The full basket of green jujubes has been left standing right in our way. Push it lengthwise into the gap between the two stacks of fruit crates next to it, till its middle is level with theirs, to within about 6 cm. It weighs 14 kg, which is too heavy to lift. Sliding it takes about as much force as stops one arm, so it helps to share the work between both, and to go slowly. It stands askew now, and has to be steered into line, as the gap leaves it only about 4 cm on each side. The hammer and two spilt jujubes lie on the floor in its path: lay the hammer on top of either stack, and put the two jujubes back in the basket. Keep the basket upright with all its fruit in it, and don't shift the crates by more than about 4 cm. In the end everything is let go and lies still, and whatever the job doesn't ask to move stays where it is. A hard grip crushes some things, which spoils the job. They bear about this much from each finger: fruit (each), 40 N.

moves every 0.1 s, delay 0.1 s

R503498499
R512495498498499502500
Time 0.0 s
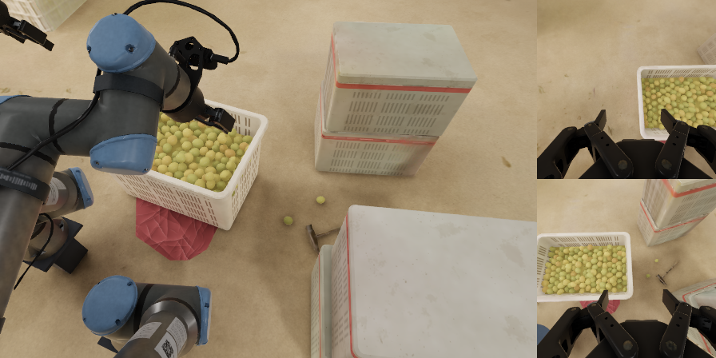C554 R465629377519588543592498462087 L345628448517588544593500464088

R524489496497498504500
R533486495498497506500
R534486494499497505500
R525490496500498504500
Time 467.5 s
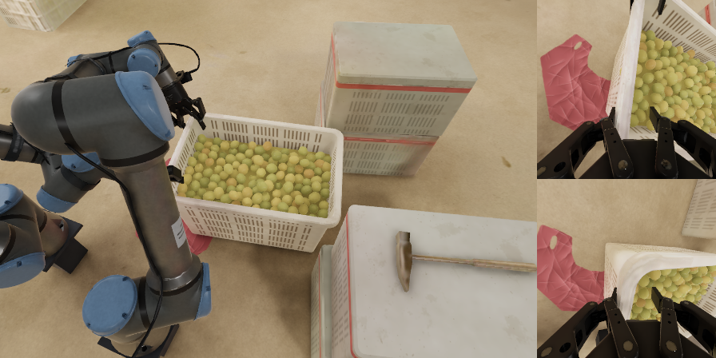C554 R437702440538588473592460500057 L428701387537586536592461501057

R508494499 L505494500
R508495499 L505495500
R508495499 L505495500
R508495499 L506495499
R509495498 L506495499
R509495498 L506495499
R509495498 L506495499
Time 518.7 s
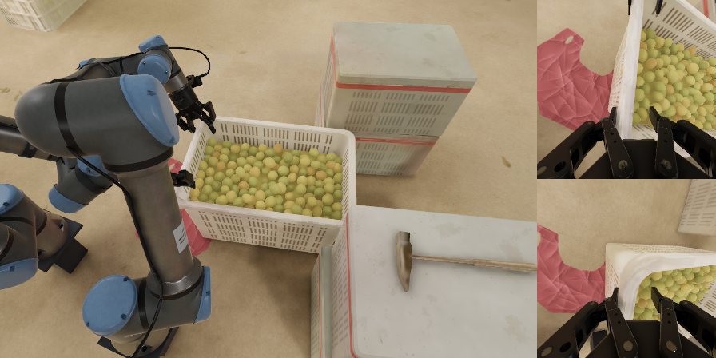C554 R445703437539588473592460500056 L437701383536587534592462501056

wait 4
R501498500 L500501500500500499500
R502497500 L501502499500501497500
R502496500 L501503499
R503494500 L502504500
R503495500 L502501500
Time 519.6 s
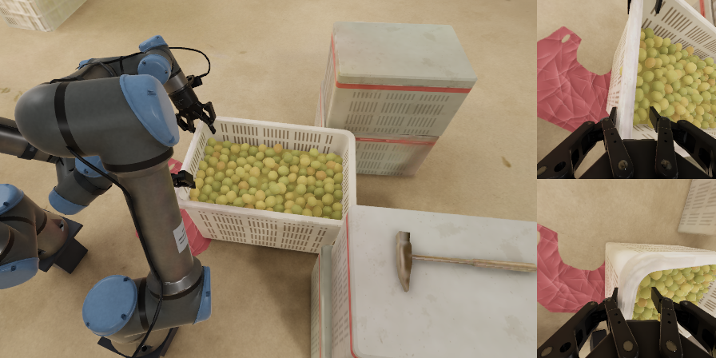C554 R445703436539588473592460500056 L437701382538586534591459500056

R504496500 L502499500
R504497501 L503497500
R505496501 L503497500
R506496501 L504497500
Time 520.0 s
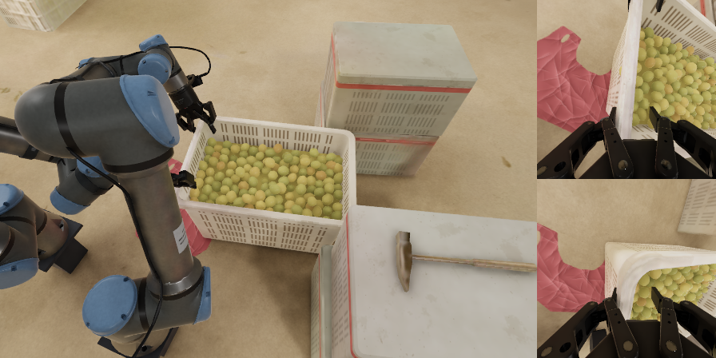C554 R446702436539588473592460500056 L438701383538586534591459500056

R507496500 L503497500
R507495500 L503497500
R507495500 L503496499
R507494500 L503496499
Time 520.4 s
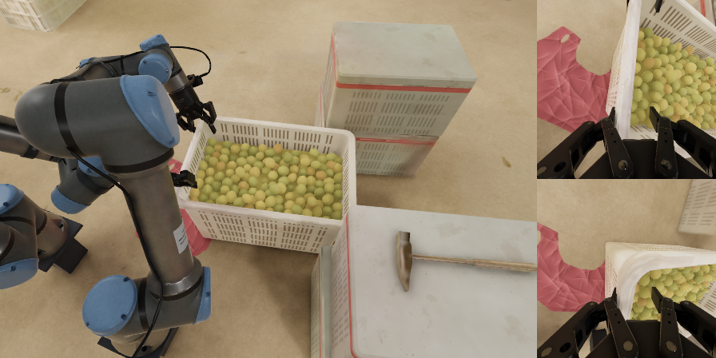C554 R446702436538588473592461501056 L438701383538586534592460500056

R508494500 L503495499
R508494500 L504495499
R508493500 L504495499
R509493500 L504494500
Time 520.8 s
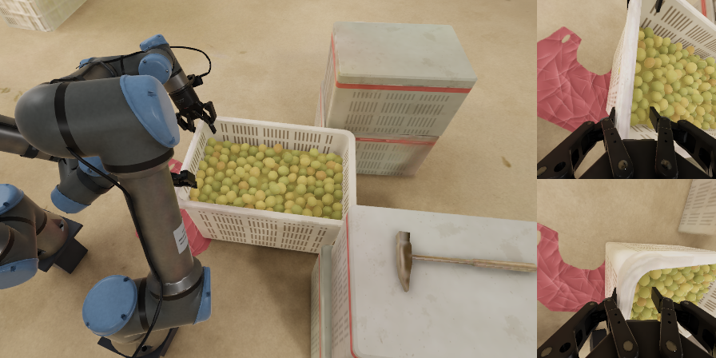C554 R446702436538588473592461501056 L438701383537586534592461500057

R509492500 L504494500
R509492500 L505494499
R509492500 L505494500
R509491500 L505494500
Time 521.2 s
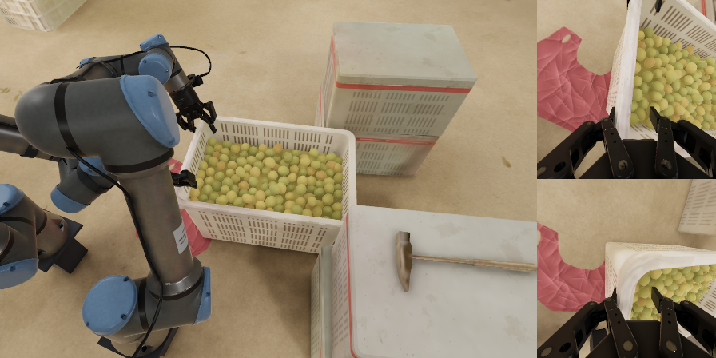C554 R446702436538588473592460501056 L438701383537586534592461500057

R510491500 L505493500
R509492500 L505494499
R509492500 L505494499
R509492500 L505494499
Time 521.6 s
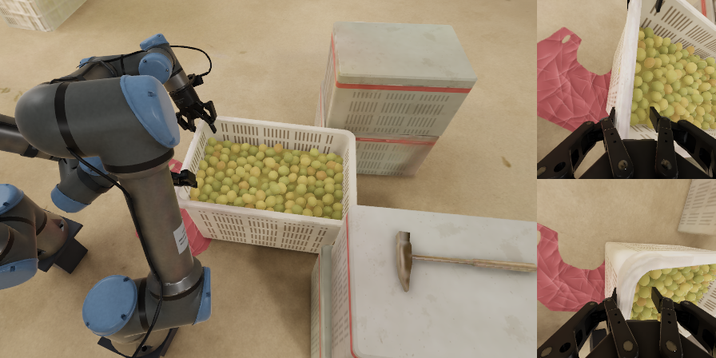C554 R446702436538588473592461500056 L438700383537587534592461500057

R509493499 L505495499
R509493499 L505495499
R509493499 L505495499
R509493499 L505495499
R510493499 L506496498
R510493499 L506496498
R510494499 L506496498
R510493499 L506495499
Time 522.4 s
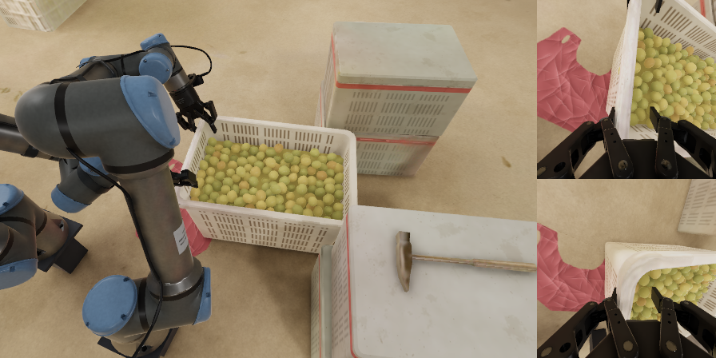C554 R446702436538588473592461500056 L439700382537586534592461500057

R510493500 L506495499
R508494499 L505496499
R508494499 L505496499
R509494499 L505496498
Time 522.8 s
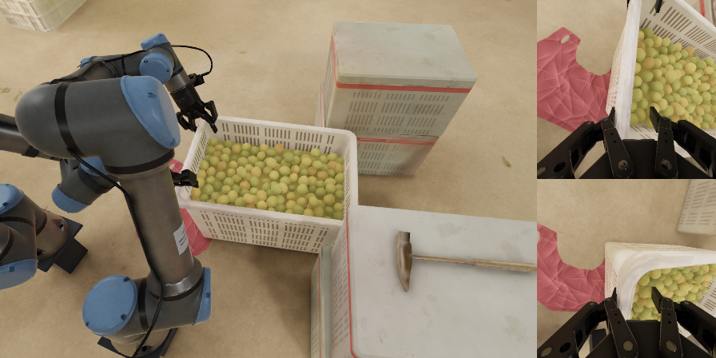C554 R447702436538588473592461500056 L439700382537586534592461500057

R509493499 L506495498
R509493499 L505496499
R509494499 L505496499
R509494499 L505496499
R509493499 L506495498
R510493499 L506495499
R510493499 L506495499
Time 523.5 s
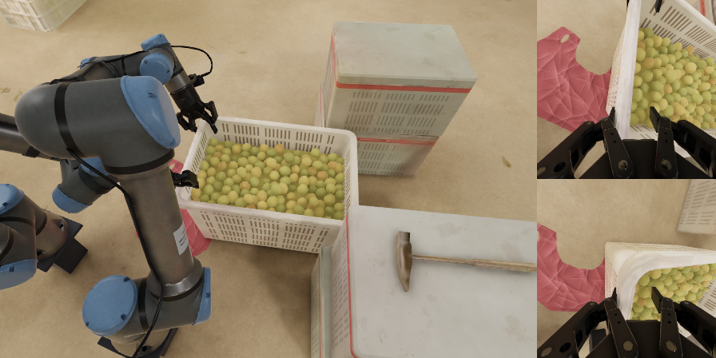C554 R447701436538588473592461500056 L440700382537586534592461500057

R500500500500500500500 L500500500500500500500
R500500500 L500500500
R499496502 L495499503
R492500507 L498498503
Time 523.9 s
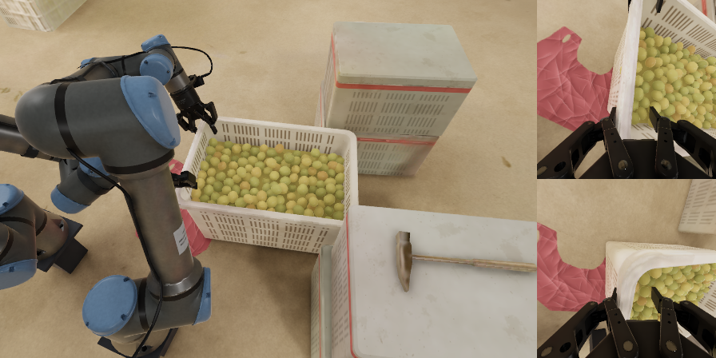C554 R447702435538588473592461500056 L438701382536587534592461500056

R493500506 L497499502
R497501502
hold
hold
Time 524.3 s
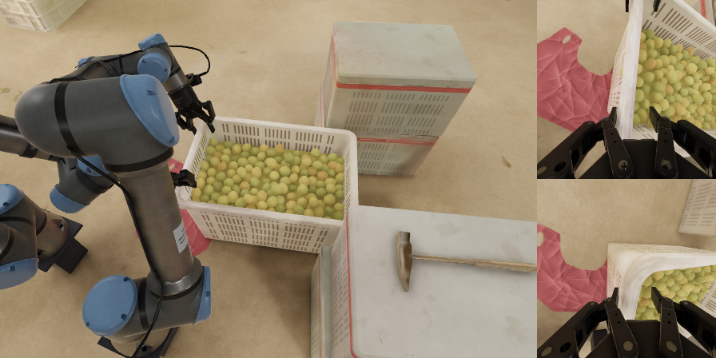C554 R445702437538588473592461500056 L438700383537586534592461500056

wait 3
R502500500 L501501500
R503499499500500498500 L501502499500500499500
R505499498 L502503499
R505499498 L501503499
R505498498 L501504499
R505497498 L501503500
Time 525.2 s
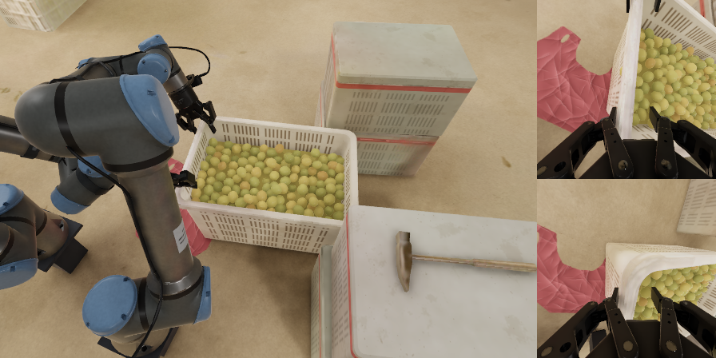C554 R446702436540588473591459500056 L438701382538586534592460500056

R505497498 L502502500
R504498499 L502500500
R504498500 L503498500
R505497500 L502498500
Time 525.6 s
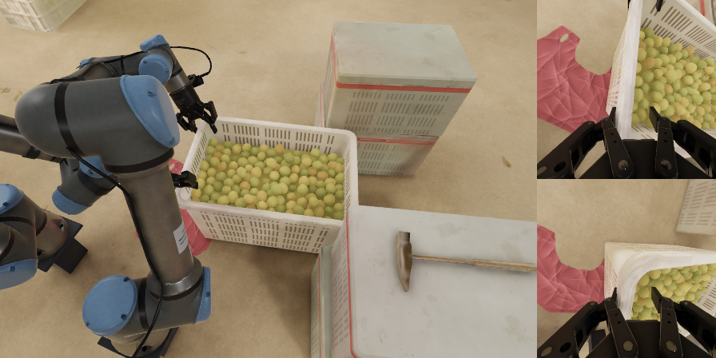C554 R447702436539588473591459500056 L439701382538586534592460500056

R506497500 L503498500
R507497499 L503498500
R507496499 L503497500
R507496499 L503497500
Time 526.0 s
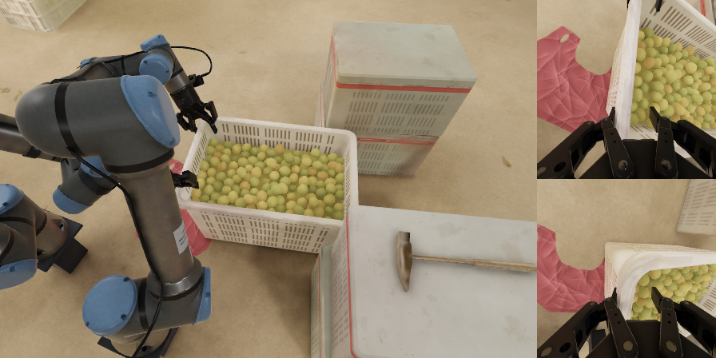C554 R447702436539588473592460501056 L439701382537586534592460500057

R507495500 L503496500
R508495499 L504496500
R508494499 L504495500
R508494499 L504495500
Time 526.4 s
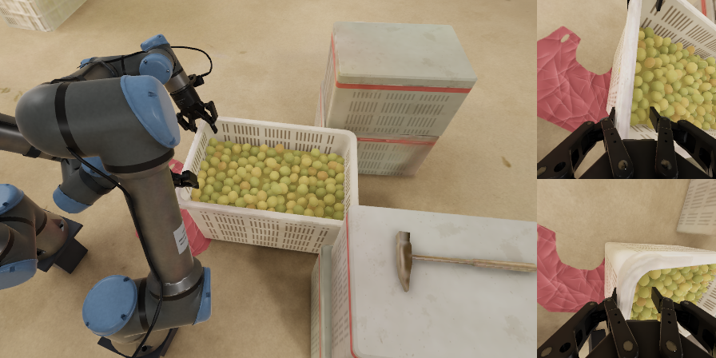C554 R447702436539588473592460501056 L439701382537587534592461500057

R509494499 L505494500
R509493499 L505494500
R509493499 L505494500
R509493499 L505493500
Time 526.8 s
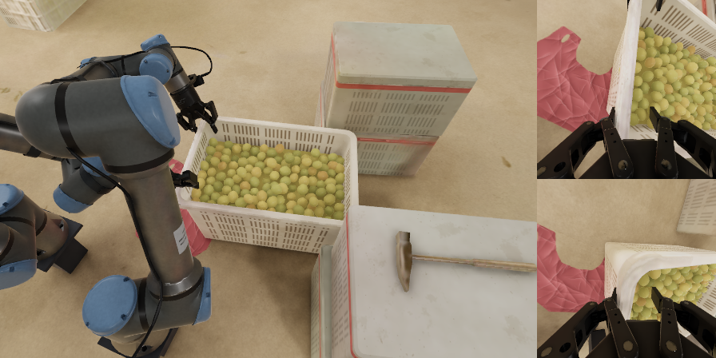C554 R447702436539588473592460501057 L439701382536587534592461500057

R509493499 L505494500
R509493499 L505493500
R509494499 L505494500
R509494499 L505495500
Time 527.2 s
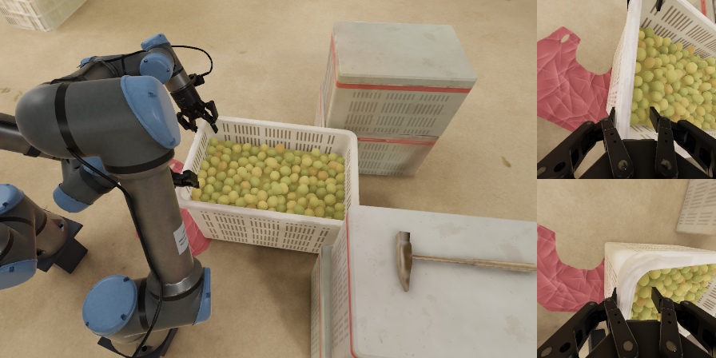C554 R447701436539588473592460501057 L440700382536587534592461500057

R509494499 L505495499
R509494499 L505495499
R509494499 L505495499
R509495499 L505495500
R509495499 L505496500
R509495499 L505496499
R509495499 L505496499
R509495499 L506496499
R509495499 L506496499
R510495499 L506496499
R510495499 L506496499
R510495499 L506496499
R510495499 L506495499
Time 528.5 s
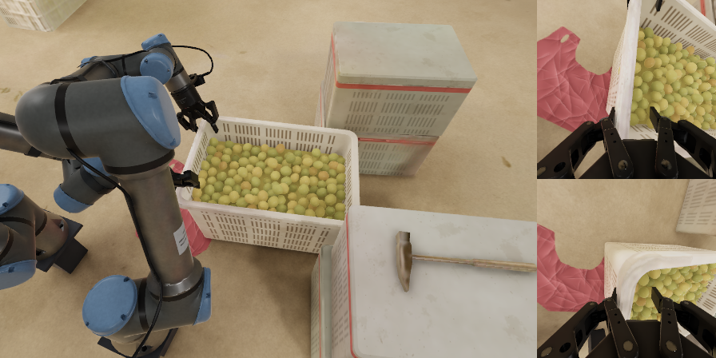C554 R448701436539588473592460501057 L440700382536587534592461500057

R509495498 L505496499
R500500500500500500500 L500500500500500500500
R500500500 L500500500
R498499503 L499499500
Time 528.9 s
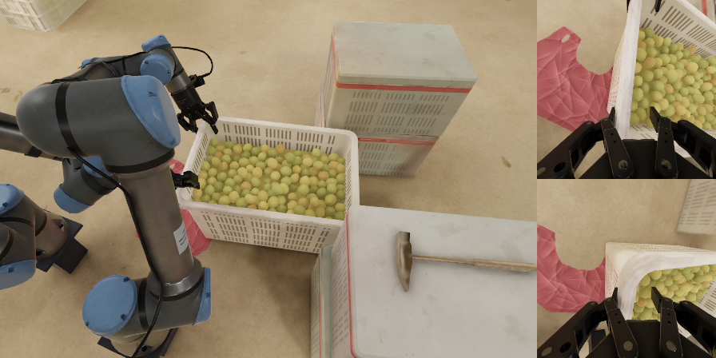C554 R447702436539588473592460501056 L440701382536587534592462500057

R497500504 L498499502
R498500503 L495500502
R500499500 L496501502
L500500501
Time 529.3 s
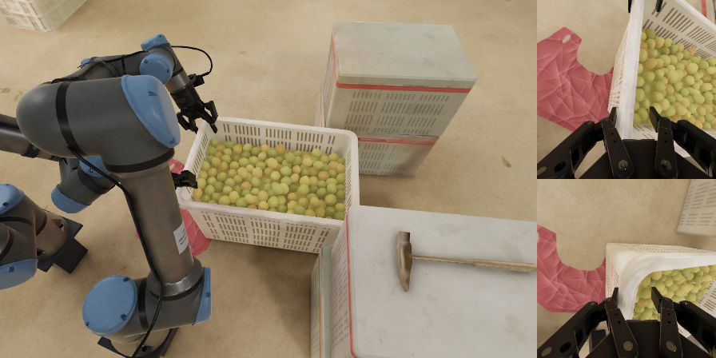C554 R447702437539588473592460500056 L439700382536587534592461500056

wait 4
R501500500 L501502500
R502499499501500499500 L502503500500500498500
R503499498 L503503500
R504499497 L502504499
R503499498 L502502500
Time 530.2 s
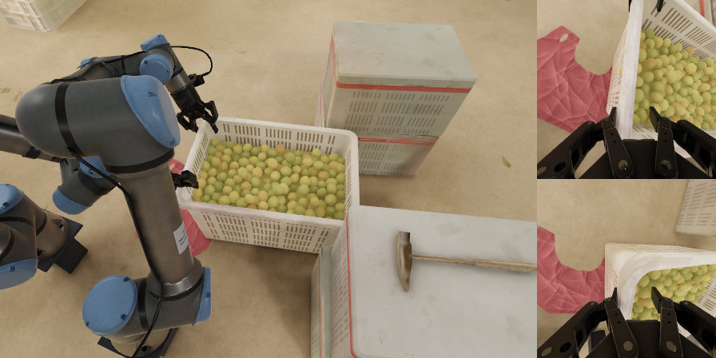C554 R447702436539588473591459500056 L439701382538586534591460500056

R503499499 L502499500
R504498499 L503497500
R505498499 L503497499
R506498499 L503497499
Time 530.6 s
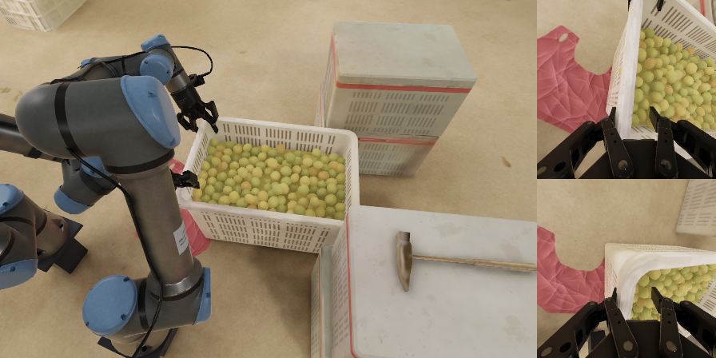C554 R448702436539588474591460500056 L440701383538586534591460500056

R507497499 L502498499
R507497499 L503497499
R507496498 L503497499
R507496498 L503496499
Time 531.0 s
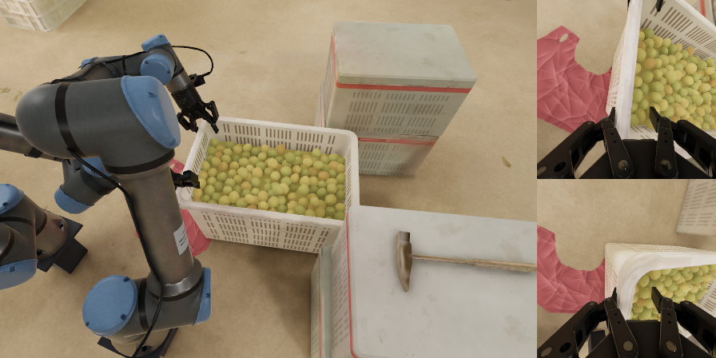C554 R448702436539588474592460500056 L440701382537586534592460501056

R508495498 L504496499
R508495498 L504496499
R508494498 L504495499
R509494498 L504495499
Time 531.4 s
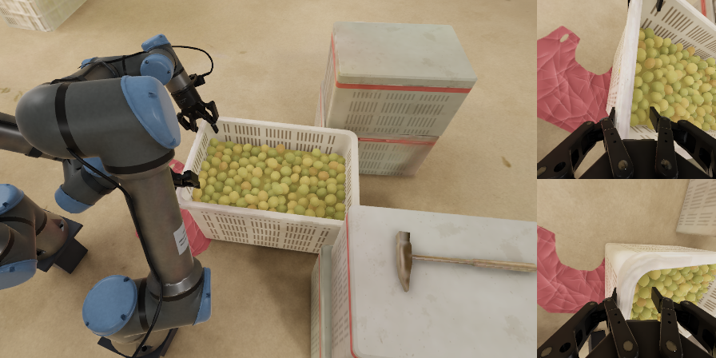C554 R448702436539588474592460500057 L440701382537586534592461501057

R508494498 L504495499
R509494498 L505494499
R509493499 L505494499
R509493499 L505494500
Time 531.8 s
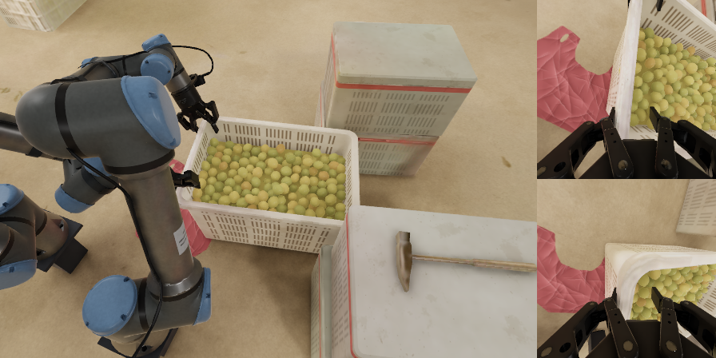C554 R448702436539588473592460500056 L440701382536587534592461501057

R509493499 L505494500
R509494499 L504495499
R509494498 L505495499
R509494498 L505495499
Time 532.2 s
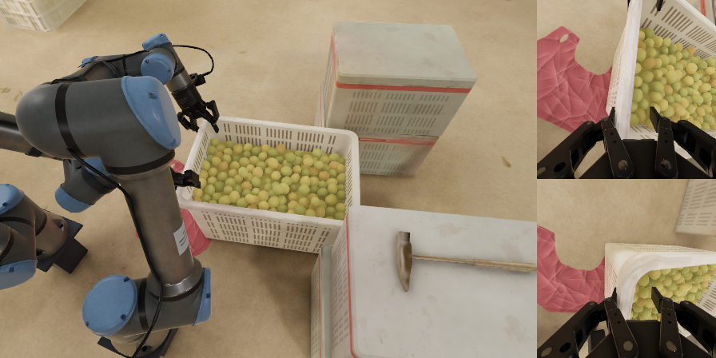C554 R448701436539588473592460500056 L441700382536587534592461501057

R509494498 L505495499
R509495498 L505495499
R509495498 L505495499
R509495498 L505496499
R509495498 L505496499
R509495498 L505496499
R509495498 L505496498
R510495497 L506495498
R510495498 L506495499
R510495498 L506495499
R510495498 L505496499
R510495498 L506496499
R510495498 L506495499
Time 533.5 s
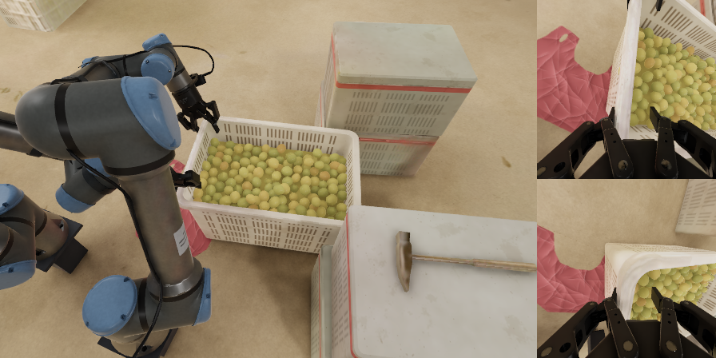C554 R449701436539588474592460500057 L441700382536587534592461501057

R509495498 L505496498
R500500500500500500500 L500500500500500500500
L500500500
R496498503 L494500503
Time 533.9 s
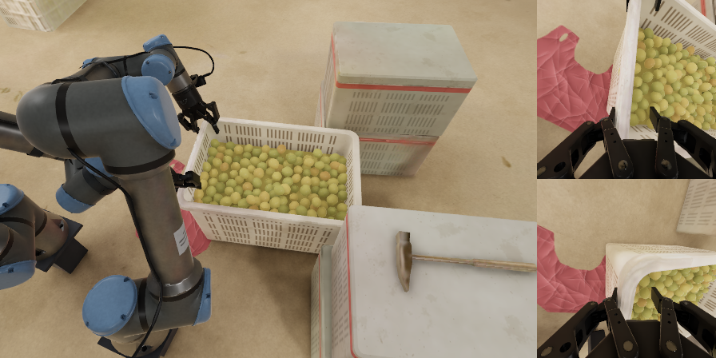C554 R448702436538588473592460500056 L441700382536587534592461501057

R498496502 L496501503
R498497502 L496500502
hold
hold
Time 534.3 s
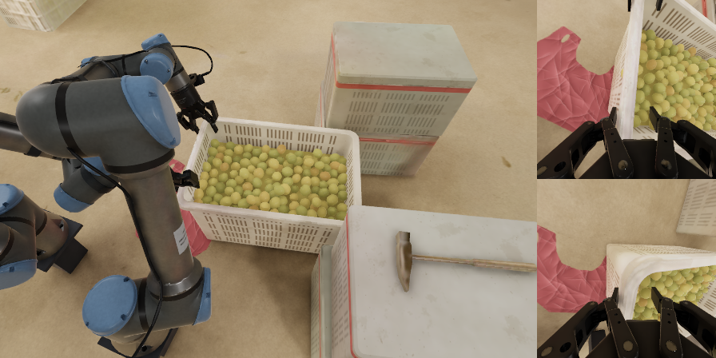C554 R447702437539588473592460500056 L440700382536587534592461501056

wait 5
R502500499 L501501499501501498500
R503500497500501499500 L502502498501501497500
R504500496 L502503497
R504499496 L502503497
R504499496 L501503497
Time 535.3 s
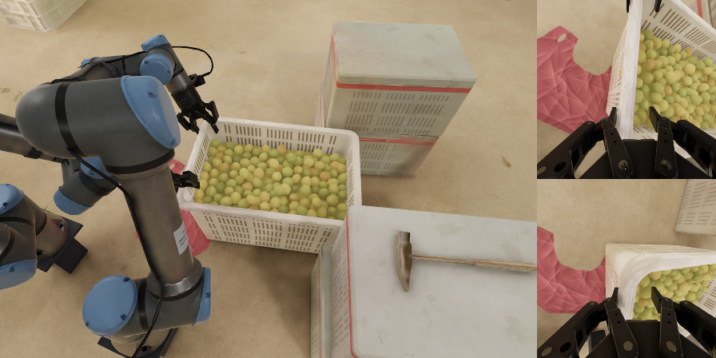C554 R448702436539588473591459500056 L440701382539585535591459500056

R504499496 L501503497
R504499498 L502501498
R504499498 L503499499
R505498498 L503498500
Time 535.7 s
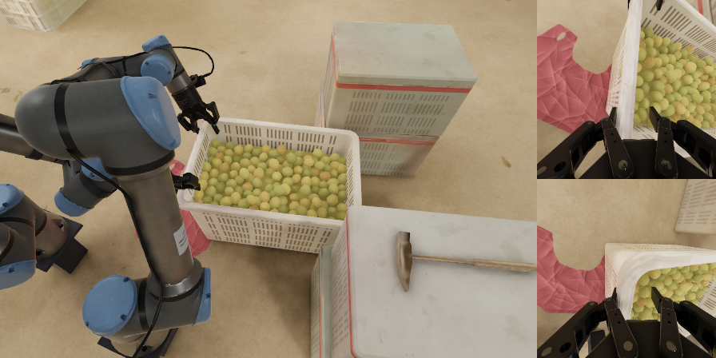C554 R449702435539588473591459500056 L441702381539586535591459500056

R506498498 L503498500
R507498498 L503498499
R508497498 L504497499
R508497498 L503498499
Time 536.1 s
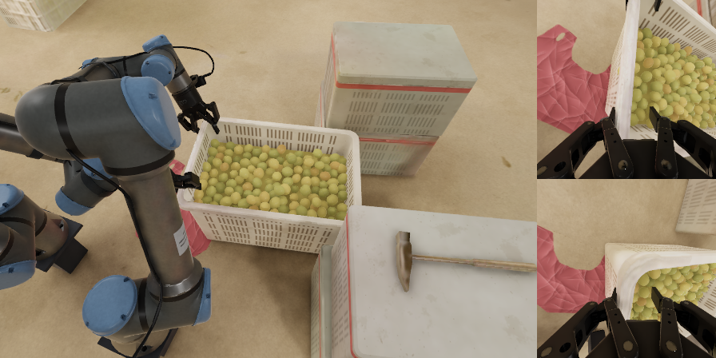C554 R449702435539588473592460500056 L442701381538586535591459500056

R508497498 L503497499
R509496498 L503497499
R509496498 L504496499
R509495498 L504496499
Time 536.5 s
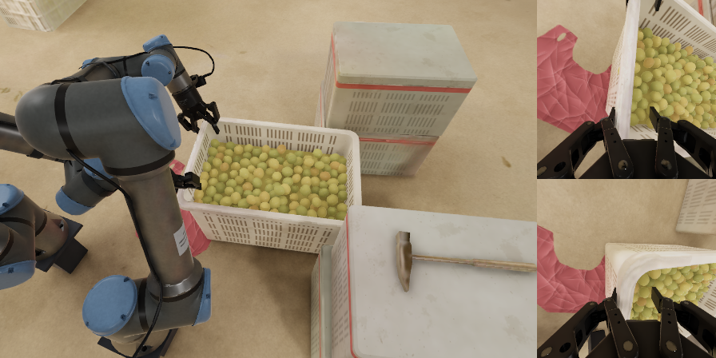C554 R449702435538588473592460500057 L442701381538586535592460500057

R510495498 L504495499
R510494498 L504495499
R510494498 L505495500
R510493498 L505494500
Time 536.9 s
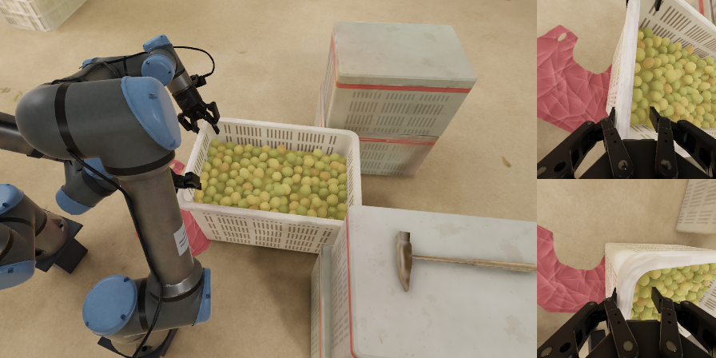C554 R449702435538588473592460500057 L442701381537586534592460500057

R511493498 L505494500
R511493498 L505494499
R511493498 L505493499
R510493497 L505494499
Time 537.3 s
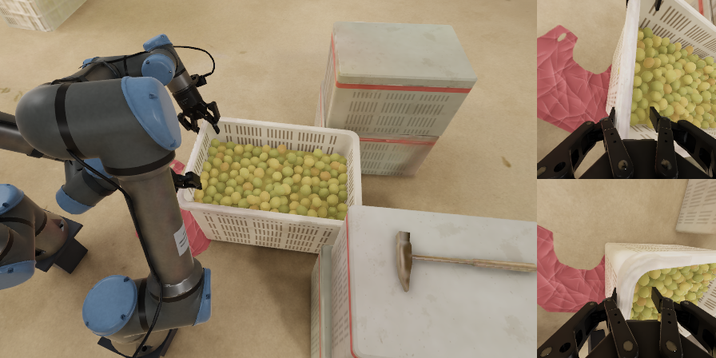C554 R449701435538588473592460500057 L442700381537586534592460500057

R510494497 L505495499
R510495497 L505496499
R510495497 L505496499
R511494498 L506495499
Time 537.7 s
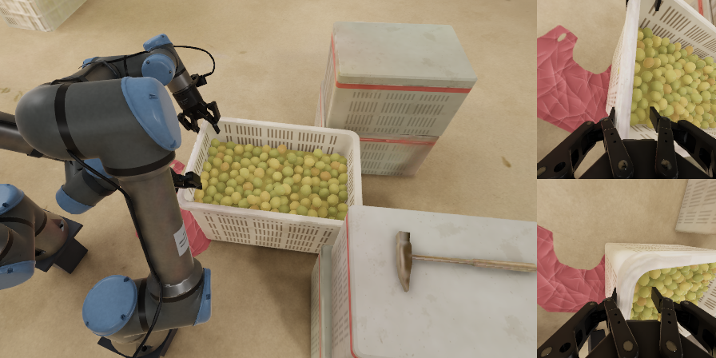C554 R449701435538588473592460500057 L442700381537586535592460500057

R511494498 L506495500
R511494498 L506495499
R511494498 L506495499
R511495497 L506495499
R511495497 L506495499
R511495497 L506496499
R511495497 L506496499
R511494497 L506495499
R511494498 L506495499
R512494497 L506495499
R511495498 L506496500
R511495498 L506496500
R511495497 L506495499
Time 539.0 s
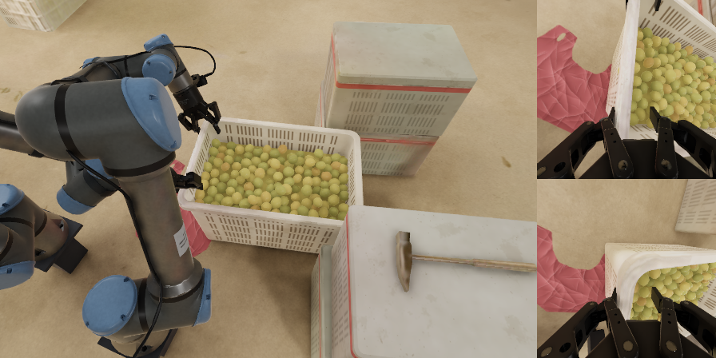C554 R450701435538588473592460500057 L443700381537586535592461500057

R511494497 L506495499
R512495497 L506495499
R512495497 L507495499
R512495497 L506496499
R511495497 L506496499
R500500500 L500500500500500500500
